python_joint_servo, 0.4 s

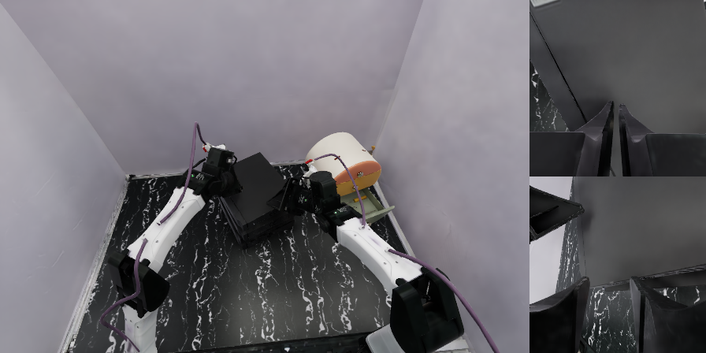R joints 17 89 66 -3 -24 41, 403 -81 222, 66 63 -40, 21 -67 -71, 41. L joints -29 122 125 -49 -9 -36, 481 43 215, 69 -19 -70, 6 -94 32, 6. Camera -48 -33 873, 65 -2 -76, -7 -100 -3
right.servo_j([0.296, 1.557, 1.155, -0.053, -0.421, 0.714])
right.gripper.move(0.041)
left.servo_j([-0.511, 2.135, 2.185, -0.852, -0.161, -0.636])
left.gripper.move(0.006)

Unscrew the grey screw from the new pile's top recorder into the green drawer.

right.servo_j([0.417, 1.388, 0.887, 0.216, -0.343, 0.971])
right.gripper.move(0.027)
left.servo_j([-0.502, 2.139, 2.179, -0.858, -0.113, -0.612])
left.gripper.move(0.007)
